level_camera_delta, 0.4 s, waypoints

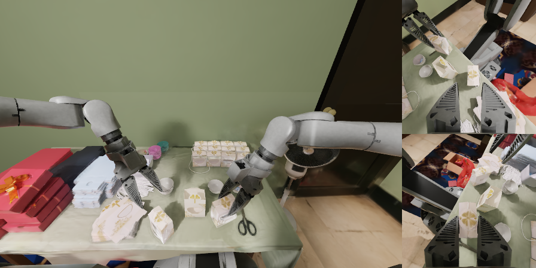R 94 472 337, -43 90 -4, -39 -15 91, 57. L -187 442 348, 39 91 -17, -65 14 -75, 72. Base. Camera 599, 0 46 89, 100 0 0

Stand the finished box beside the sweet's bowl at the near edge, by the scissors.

R495545478499498500499 L500500500500500500501 B500500500
